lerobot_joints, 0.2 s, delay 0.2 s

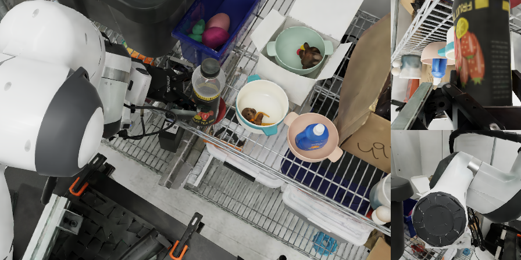R joints 10 36 8 -122 -96 120 151, 600 20 121, 51 -70 -49, 80 60 -2, 67. Camera 183 -235 1110, 31 21 -93, 56 -83 0
{"j1.pos": 10.5, "j2.pos": 35.7, "j3.pos": 8.4, "j4.pos": -121.7, "j5.pos": -96.0, "j6.pos": 119.7, "j7.pos": 150.9, "grip.pos": 76}

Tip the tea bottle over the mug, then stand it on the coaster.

{"j1.pos": 11.8, "j2.pos": 38.9, "j3.pos": 7.8, "j4.pos": -118.6, "j5.pos": -99.0, "j6.pos": 118.0, "j7.pos": 153.3, "grip.pos": 31}
